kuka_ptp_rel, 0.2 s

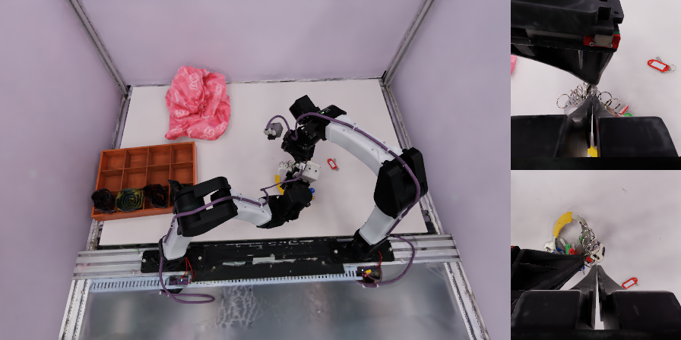R joints 30 98 81 -57 -15 -39, 292 -113 118, 10 35 -93, 95 -32 -2, 3. L joints -74 115 57 43 -56 1, 263 -105 102, 95 -29 -15, -31 -92 -23, 2. Camera -177 47 947, 47 -2 -89, -5 -100 0

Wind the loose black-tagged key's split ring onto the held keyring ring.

R: PTP_REL {A1 0.20, A2 0.34, A3 0.35, A4 -0.32, A5 0.41, A6 0.15}
R: GRIP(0.0)
L: PTP_REL {A1 0.16, A2 -0.03, A3 -0.02, A4 0.01, A5 0.10, A6 0.06}
L: GRIP(0.0)
